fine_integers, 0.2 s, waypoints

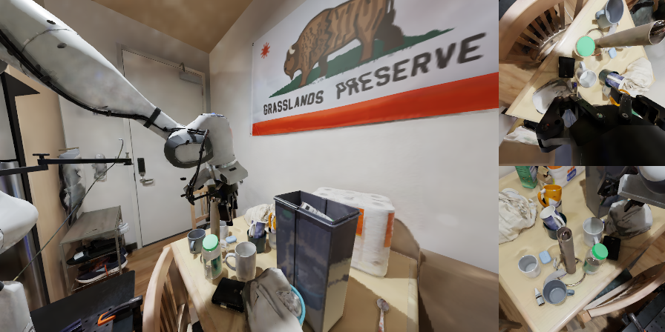R 500 -42 289, 24 14 -96, 69 67 27, 78. Camera 250 -452 530, 62 78 -12, 78 -62 0
50019,-4248,28878,11583,27152,3384,7764

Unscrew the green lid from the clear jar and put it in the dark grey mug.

46832,-2396,26060,13034,26454,5189,7793
